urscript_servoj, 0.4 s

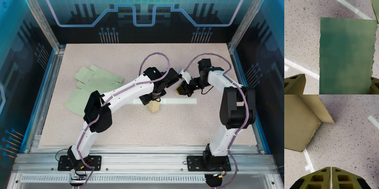R joints 2 105 71 -45 -44 -48, 356 -175 90, 11 70 -70, 84 -44 -31, 0. L joints -55 125 119 -77 -17 -86, 296 -33 133, 30 8 -95, 51 -86 9, 63. Camera -167 7 946, 50 0 -86, 0 -100 0
servoj([0.0339, 1.8275, 1.2330, -0.7831, -0.7641, -0.8403]) # right
rq_move(255) # right
servoj([-0.9569, 2.1750, 2.0698, -1.3510, -0.2947, -1.4952]) # left
rq_move(81) # left

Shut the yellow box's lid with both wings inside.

servoj([-0.9567, 2.0947, 1.9802, -1.2998, -0.2907, -1.4751]) # left
rq_move(104) # left
